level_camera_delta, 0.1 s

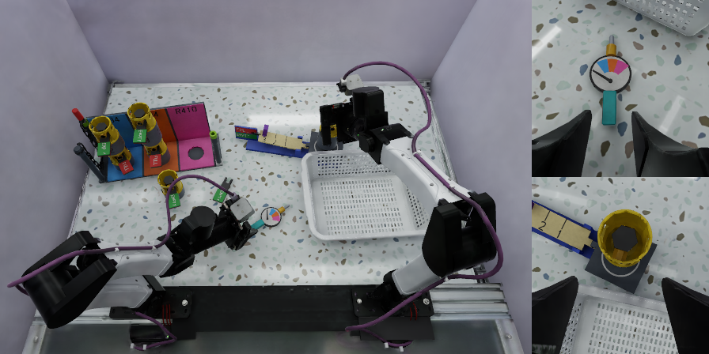R 199 784 589, -21 62 76, 97 0 26, 85. L -42 906 360, 76 39 52, 57 -2 -82, 43. Camera 967, 0 87 49, 100 0 0

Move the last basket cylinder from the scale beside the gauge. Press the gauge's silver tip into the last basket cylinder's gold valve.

R502499500487494496501 L500499500502503500499
